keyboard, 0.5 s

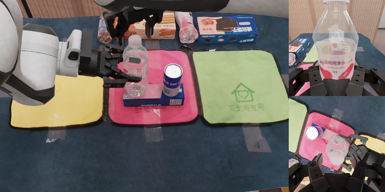R -22 518 483, 0 100 -1, -91 -1 -42, 60. L -23 649 484, 96 27 4, 4 0 -100, 54. Camera 813, 0 85 52, 100 0 0

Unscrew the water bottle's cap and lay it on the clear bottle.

R> f6 x53 L> x40
